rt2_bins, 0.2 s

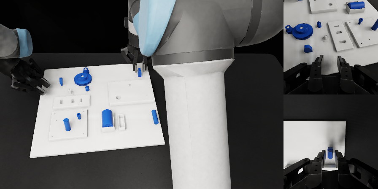R 682 -42 46, 0 0 -100, 7 -100 0, 21. L 597 287 41, -13 -69 -71, -98 19 0, 30. Camera -119 4 697, 71 -5 -70, -6 -100 1

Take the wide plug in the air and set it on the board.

0 129 128 133 128 128 128 142 128 128 128 128 128 128 164
